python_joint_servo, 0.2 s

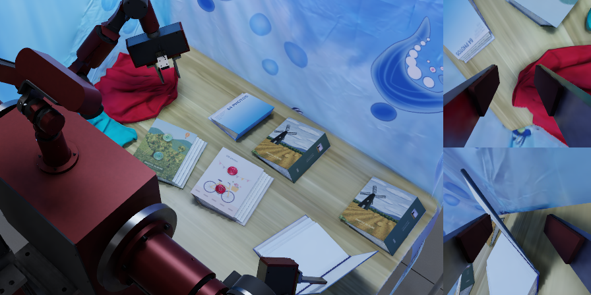R joints 88 -76 -125 -139 -57 99 100, 266 -421 99, 71 -60 -35, -63 -34 -70, 66. L joints -129 -91 113 -104 -33 127 84, 528 284 132, 8 -24 -97, -79 58 -21, 42. Camera -256 -593 1300, 46 40 -79, 65 -76 0
right.servo_j([1.541, -1.320, -2.185, -2.433, -0.996, 1.736, 1.751])
right.gripper.move(0.066)
left.servo_j([-2.260, -1.585, 1.978, -1.820, -0.568, 2.220, 1.459])
left.gripper.move(0.042)

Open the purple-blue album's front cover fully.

right.servo_j([1.519, -1.271, -2.154, -2.418, -0.944, 1.724, 2.044])
right.gripper.move(0.092)
left.servo_j([-2.261, -1.581, 1.975, -1.817, -0.570, 2.219, 1.462])
